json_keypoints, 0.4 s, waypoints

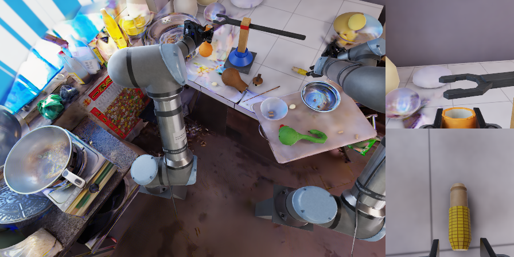R 730 -380 47, 25 50 -83, 91 -41 2, 46. L 746 183 272, 89 -40 -21, -41 -91 -3, 34. Camera -108 3 973, 38 19 -91, 21 -97 -11
{"right": {"points": [700.8, -439.9, 146.7, 700.1, -366.3, 46.3, 760.7, -393.5, 48.0]}, "left": {"points": [638.5, 231.5, 296.8, 734.4, 158.7, 271.2, 757.0, 208.2, 272.7]}}

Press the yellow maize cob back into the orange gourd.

{"right": {"points": [702.7, -446.3, 142.6, 701.8, -371.1, 43.4, 761.6, -399.8, 43.2]}, "left": {"points": [638.7, 231.5, 296.7, 741.6, 174.2, 271.6, 750.0, 192.7, 272.2]}}
